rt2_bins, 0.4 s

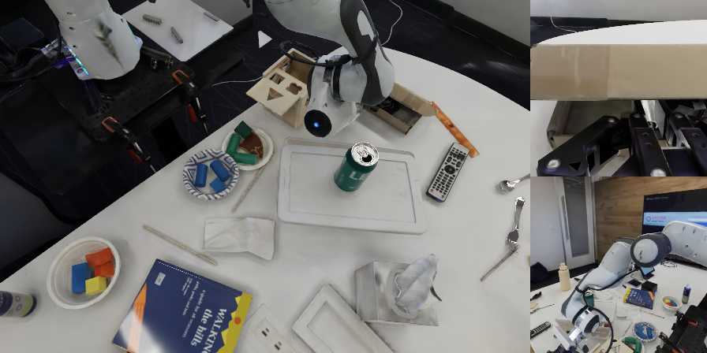R 503 509 60, -3 91 -41, 100 3 -1, 17. Camera 693 -178 728, -30 34 -89, 74 68 1

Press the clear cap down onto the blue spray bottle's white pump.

0 128 128 128 128 128 128 255
